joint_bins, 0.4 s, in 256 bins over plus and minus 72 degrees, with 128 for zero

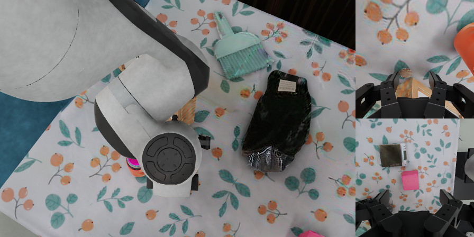R joints -1 -41 -1 -154 1 112 45, 321 -254 299, -2 3 -100, -100 3 3, 85. L joints 5 16 -17 -148 102 160 -2, 417 146 22, 39 20 -90, -46 89 0, 51. Camera 171 -4 779, 35 21 -91, 50 -87 -1

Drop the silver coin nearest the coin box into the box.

128 128 128 128 128 128 128 255 128 128 128 128 127 128 129 164
